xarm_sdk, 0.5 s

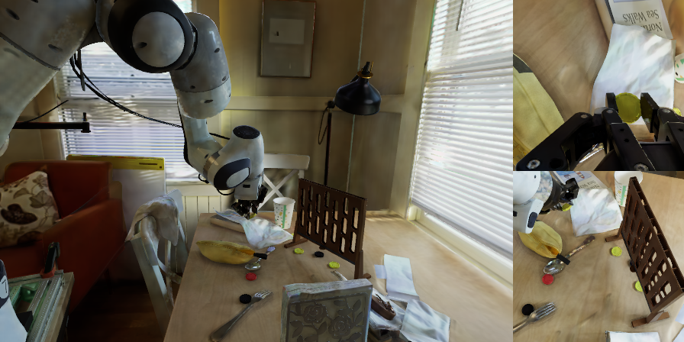R 606 333 127, 23 47 -85, 90 22 37, 29. Camera 258 -513 488, 39 89 -23, 92 -39 2
arm.set_servo_cartesian([606.3, 333.1, 127.1, 156.6, -21.9, 113.0])
arm.set_gripper_position(279)

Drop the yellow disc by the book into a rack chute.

arm.set_servo_cartesian([648.7, 266.2, 198.4, 153.6, -0.9, 130.4])
arm.set_gripper_position(4)
